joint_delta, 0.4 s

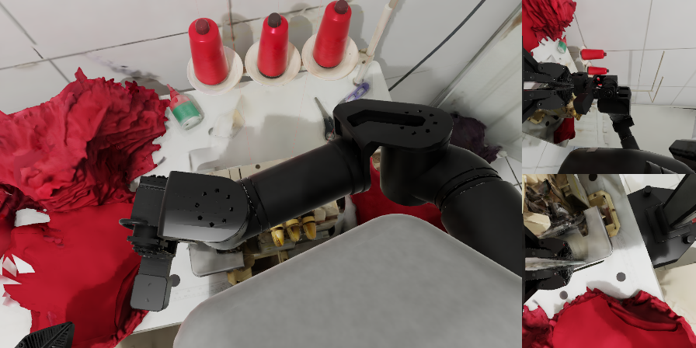R joints -69 0 96 -101 28 30 91, 281 146 115, 3 -1 -100, 31 95 0, 7. L joints 72 5 53 -135 49 -12 -79, 148 291 324, 64 -76 -9, -77 -64 0, 0. Camera 148 31 856, 29 -6 -95, -19 -98 0

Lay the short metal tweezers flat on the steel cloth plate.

R503498504498504503498515
